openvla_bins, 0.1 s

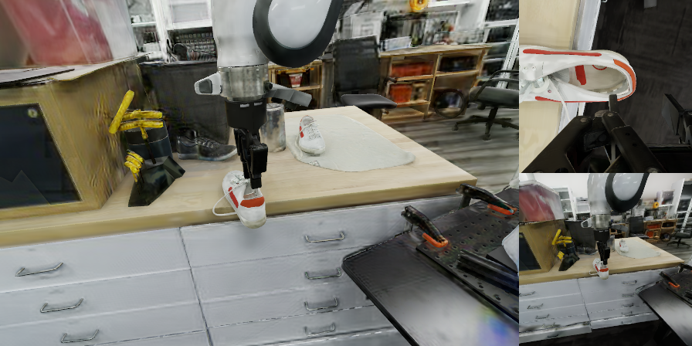R -15 10 546, 7 89 45, 33 41 -85, 45. Camera 388, -7 -88 -47

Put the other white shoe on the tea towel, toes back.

128 128 128 128 128 128 133
